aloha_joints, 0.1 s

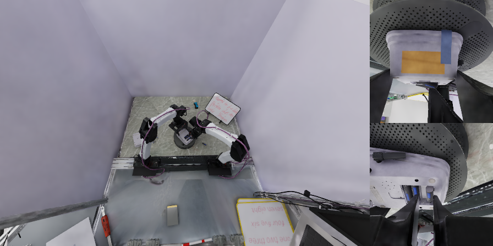R joints 45 85 64 -55 1 92, 197 -65 126, 18 15 -97, -72 -65 -24, 17. L joints -39 117 100 -76 12 -82, 248 12 121, -16 -14 -98, 68 -73 -1, 84. Camera -160 12 972, 50 -3 -87, 1 -100 3
[-0.685, 2.045, 1.752, -1.325, 0.207, -1.437, 0.87, 0.784, 1.489, 1.122, -0.966, 0.024, 1.614, 0.18]

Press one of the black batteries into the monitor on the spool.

[-0.686, 2.097, 1.730, -1.321, 0.142, -1.444, 0.44, 0.783, 1.517, 1.123, -0.970, 0.021, 1.612, 0.18]
